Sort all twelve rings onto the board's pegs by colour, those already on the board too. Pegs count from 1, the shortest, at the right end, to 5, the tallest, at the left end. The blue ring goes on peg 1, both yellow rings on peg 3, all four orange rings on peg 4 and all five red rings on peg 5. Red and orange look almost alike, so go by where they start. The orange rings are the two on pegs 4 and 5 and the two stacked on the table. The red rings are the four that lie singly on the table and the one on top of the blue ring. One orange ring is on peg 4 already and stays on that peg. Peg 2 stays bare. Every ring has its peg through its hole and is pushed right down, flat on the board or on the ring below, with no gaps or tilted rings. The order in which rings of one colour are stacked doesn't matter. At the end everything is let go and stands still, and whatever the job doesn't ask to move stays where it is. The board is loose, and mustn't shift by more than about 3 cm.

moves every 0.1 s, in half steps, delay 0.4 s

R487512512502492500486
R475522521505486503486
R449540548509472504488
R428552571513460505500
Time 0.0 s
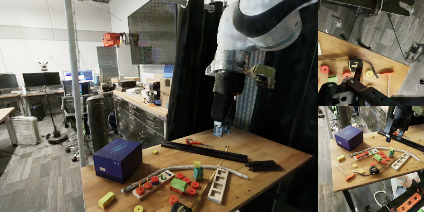C514 R540550351487596475443471423082e634472283

R411560592516450503500
R400562606516446503500
R392562612516444501500
R392564616516442501500
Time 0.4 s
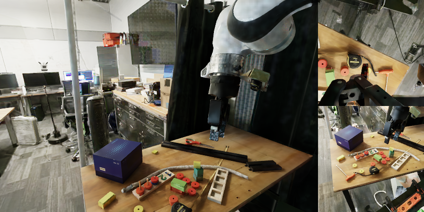C514 R536553354486596476450473418068e631471286

R392566616516440499500
R392568616516440499500
R392570614516440499500
R392572614516440499500
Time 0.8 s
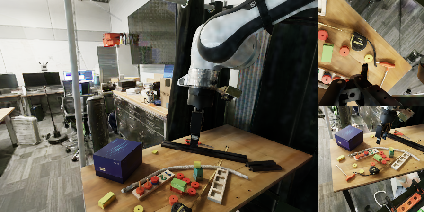C514 R523562365488598481474479406068e617466299

R395578611517440497500
R395582611517440497500
R398590605517440497500
R401596602517440497500
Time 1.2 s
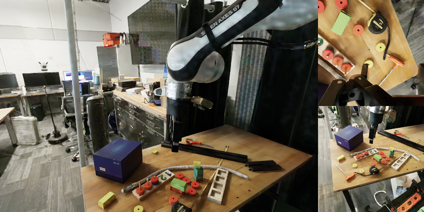C514 R506574381492599486507487401068e595467314

R411602592515444497500
R419604581515446497500
R437596564513452497500
R452584551511458496500
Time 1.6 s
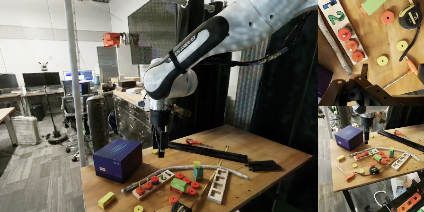C514 R495586392496600491532493406068e580472323

R469562538509468498500
R479542532506476499500
R484518525504484501500
R487502522503490503500
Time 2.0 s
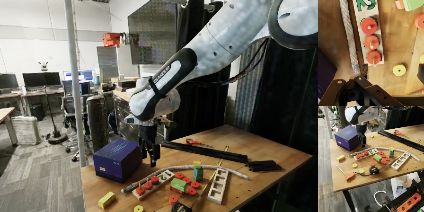C514 R485604401500600497557498418068e565482332

R490494518503494503500
R490492516
R493494515
R493494515
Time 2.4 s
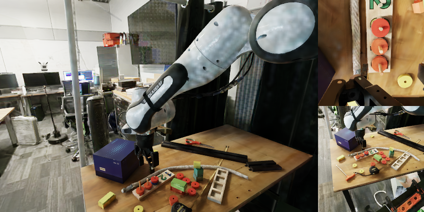C514 R483610403502600499564498423068e561486334

R493496513
R496498509
R497500503
hold
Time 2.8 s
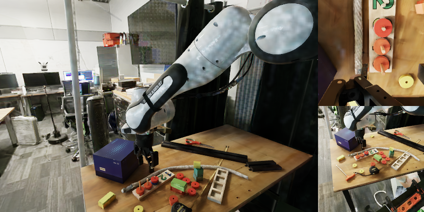C514 R483609404501600499565499424068e561486335

hold
hold
hold
hold
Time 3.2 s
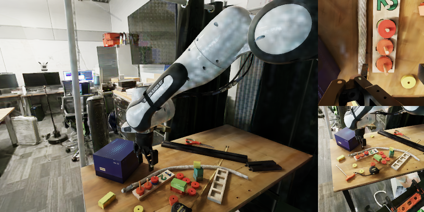C514 R482609405500600500565500424068e561486335

hold
R490506488
R479512475
R469534463500502500500
R462554455
R473566466500506500500
R484572478500506498500
R494568491500506498500
R498562498500506500500
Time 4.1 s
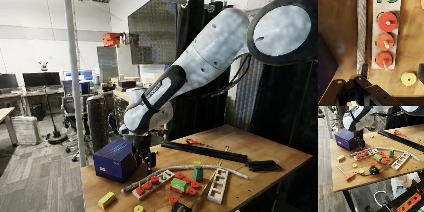C514 R479611402500600500566500425068e560487336

R496558499500506500500
R496556499500506500500
R494546499500506500500
R494540499500506502500
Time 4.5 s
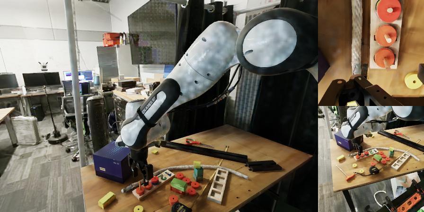C514 R477622398501600500566500425068e555492337

R494524499500506502500
R494512499498506502500
R495502497498506502500
R495498497498506502500
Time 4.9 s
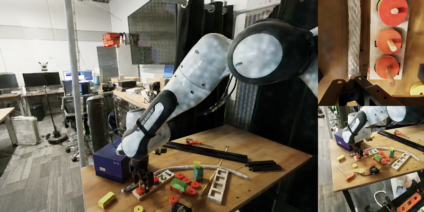C514 R477631398501600501566500425068e552496338

R497498495498506502500
R497498495498506502500
R499498496498506502500
hold
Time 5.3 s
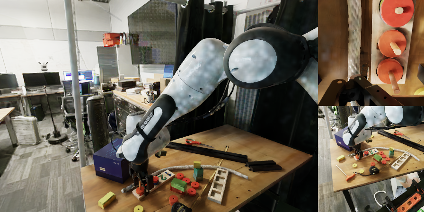C514 R477632399501600501566500425068e551497339

hold
hold
hold
hold
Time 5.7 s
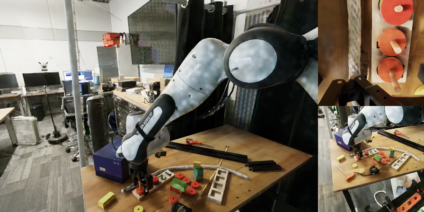C514 R476632398500600500565500424068e551497339

R500498498500500500460
R500500498500500500460
R502500498500500500460
R502498498500500500465
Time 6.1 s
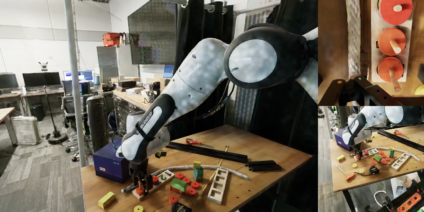C514 R476632398500600500564500423068e551497339

R502498498500500500474
R502498498500500500483
R502482498500500500486
R502468498500500500486
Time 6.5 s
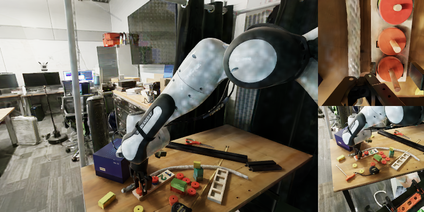C514 R476632398500600500564500423043e551497339

R502448498500500498486
R505434497
R507426495
R509424496
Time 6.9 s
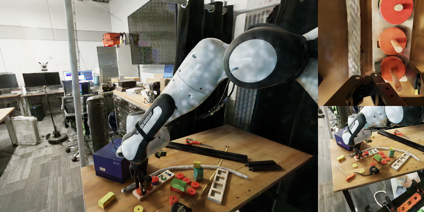C514 R476632398500600500564500423036e552497339

R516428501
R525432507
R545458528
R564482546
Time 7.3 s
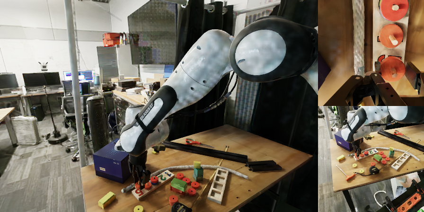C514 R474623399499600500564501423036e554493337

R563512542501496494490
R553532530501494494490
R534536513501494496490
R515538505503492497490
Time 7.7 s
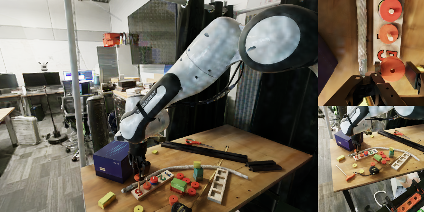C514 R476616401498600500563501422036e557490337

R505528503502492498490
R503520505504494499490
R501512504504494501490
R501508504504494501490
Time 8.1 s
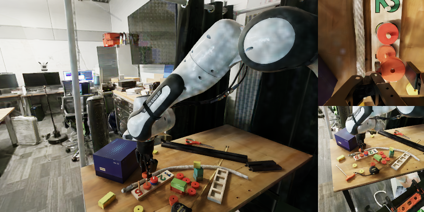C514 R483618405500600498562499422036e559490339

R501506504504494501490
R502506502502494498490
R503506503
R502506502
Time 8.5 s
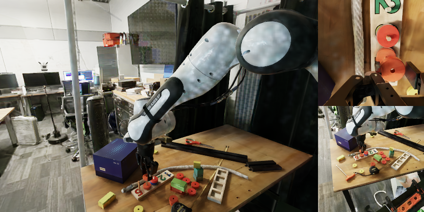C514 R483621405500600499562499422036e558491339

R502504502
hold
hold
hold
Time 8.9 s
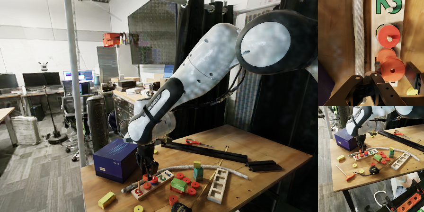C514 R483621405500600499564499423036e558491339

hold
hold
hold
hold
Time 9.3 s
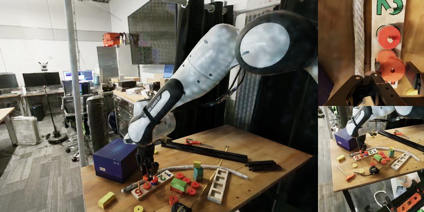C514 R483622405501600499565499424036e557491339

R498504502
R496510501
R494516501
R493516503
R493512503
R495508503
R495508503
R495508503
R495508503
R495508503
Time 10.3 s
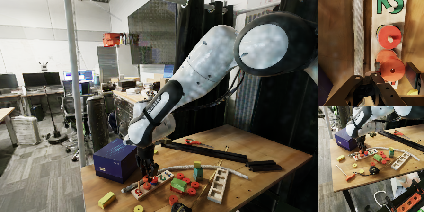C514 R483623405501600500565499424036e557492340

R496508501
R498508502
hold
R498492502
R498486500
R500486498
R503488497
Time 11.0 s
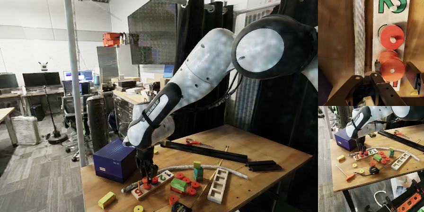C514 R482625405501600500565499424036e556493340

R505490495
R505490495
R506492493
R508494493
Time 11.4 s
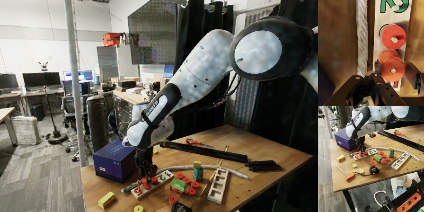C514 R482625406501600500564500423036e556494340

R508496491
R508498491
R508500493
R505502495
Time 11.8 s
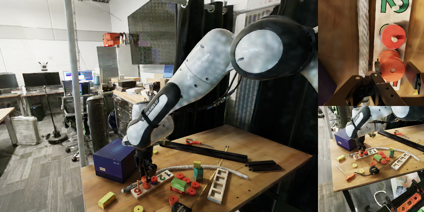C514 R481624406500600500564500423036e556493340

R505502497
hold
hold
hold
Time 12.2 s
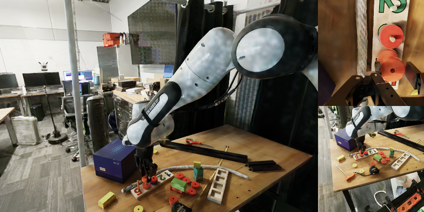C514 R482623406501600500564499423036e556493340

hold
hold
R500514500498500500490
R500528500497500497490
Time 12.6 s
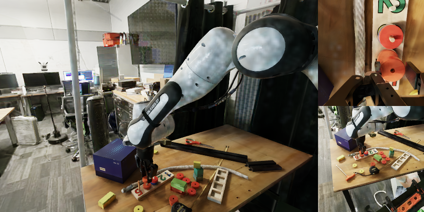C514 R482624405501600500564499423036e556493340

R502536500
R500544502
R497538505
R492530507
R490522510
R487516512
R487516512
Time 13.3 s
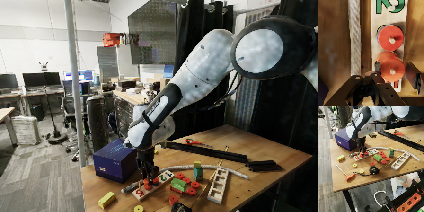C514 R484627404503600498564497423036e556493340

R487516512
R487514512
R487512512
R488508510
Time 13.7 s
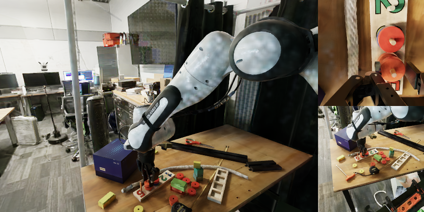C514 R484628404503600498564496423036e555494341

R489504506
R493500503
hold
hold
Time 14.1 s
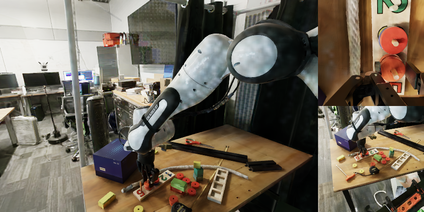C514 R484629405503600498564497423036e555495341

hold
hold
hold
hold
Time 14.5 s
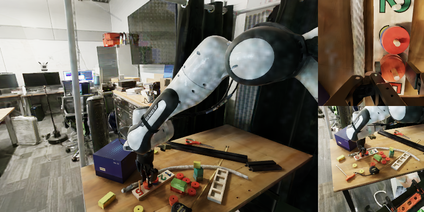C514 R483630406502600498564497423036e554496342

hold
R500500498498500498517
R500500498498500498517
R500500498500500498522
R502498498500500498514
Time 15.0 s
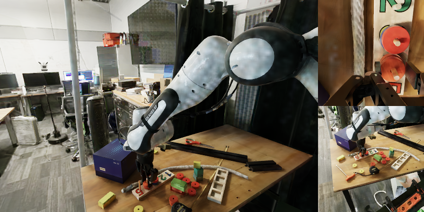C514 R483630406502600498564497423036e554496342

R506482501500500500517
R509466504500500500511
R531460519502502500509
R555458532502502502500
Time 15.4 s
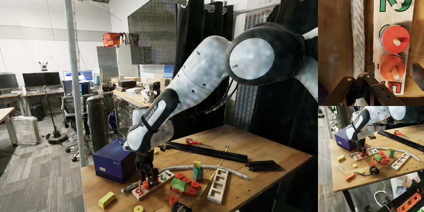C514 R483630405502600498564497423054e554496342

R563478532
R564502524502502500500
R545516508
R528522494
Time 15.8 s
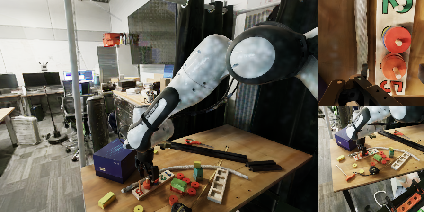C514 R483628407501600499564498423069e555496342

R514514491
R508508491
R506504493
R503502495
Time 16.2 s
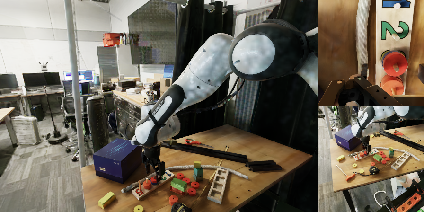C514 R490628413501600499563499422069e558495344

R503502495
R504500493
R503498495
R505496497
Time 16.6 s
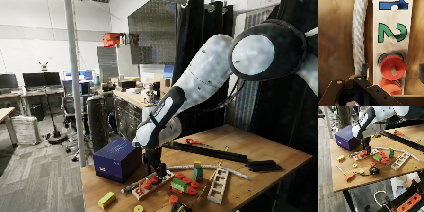C514 R491629412501600499563499422069e558495344

R504494499
R506494501
R504492501
R502494498
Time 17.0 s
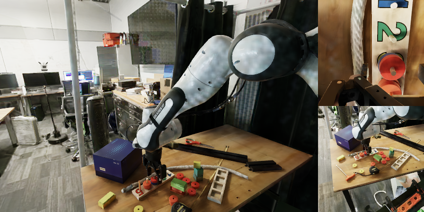C514 R490630411500600500563499423069e558495344

R502496498
hold
hold
hold
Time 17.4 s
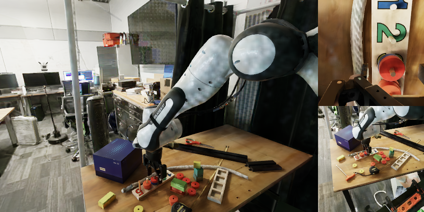C514 R491630412500600500563500422069e558494344

hold
hold
R500500500500500500460
R500500500500500500460
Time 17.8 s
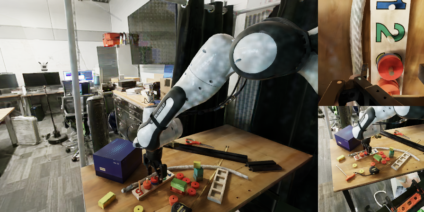C514 R491629411500600500563500422069e558494343

R500500500500500500460
R500500500500500500464
R500500500500500500473
R500500500500500500482
R500484500500500500486
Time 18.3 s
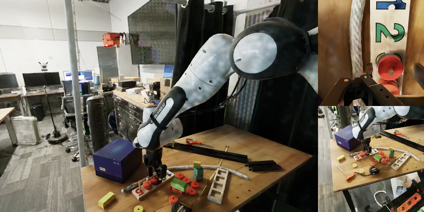C514 R491630411500600500563500422048e558494343

R500470500500500500486
R500454500500500500486
R502444498
R495434487
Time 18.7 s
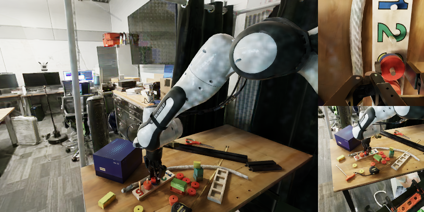C514 R491629411500600500563500422035e558493343

R486430479
R462438457
R441450440
R434474435
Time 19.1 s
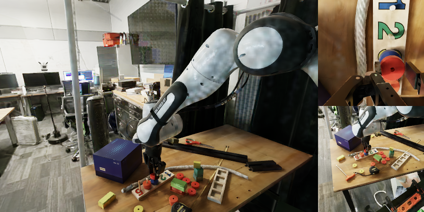C514 R490624412499600501563501422035e559491342

R433492439499504496490
R449510461499504494490
R463522480499504494490
R478530499501504494490
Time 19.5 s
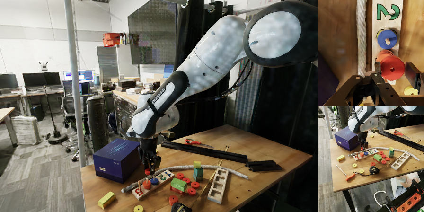C514 R483614404498600500564501423035e560488337

R486536509501504494490
R489530514
R486522516
R484514517
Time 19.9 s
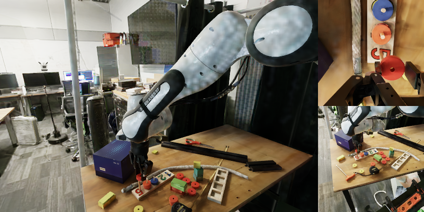C514 R477615397498600499564501424035e558488335

R484510517
R484510517
R487510514
R492510509
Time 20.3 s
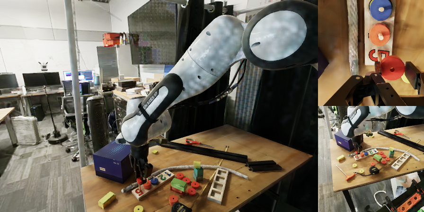C514 R477617397500600499564499423035e557489335

R497506505
hold
R502498500
R505496497
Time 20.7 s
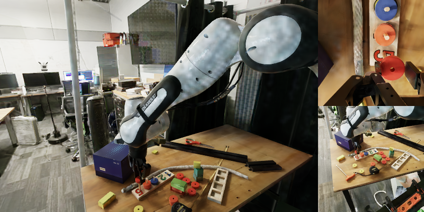C514 R475618398500600500563500423035e556490336

R503496495
R503496495
R503496497
R503496497
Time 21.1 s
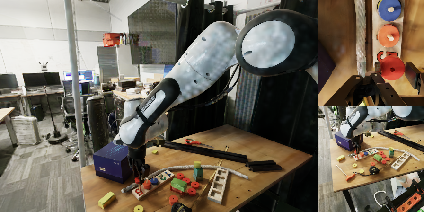C514 R475619399500600500563500422035e555492337

R502496498
R502496498
R502496498
R502502498
R500508500
R500514502
R500514502
R500514502
R500514502
R500514502
R498512502
R497510503
R497510503
R497510503
R497510503
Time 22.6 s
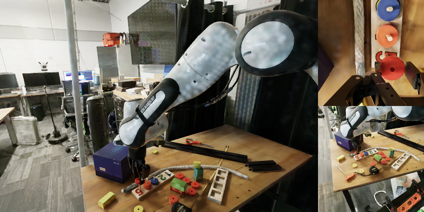C514 R475620399501600500563499422035e555492337

R497508503
R493500505
R493492505
R493490503
R496490501
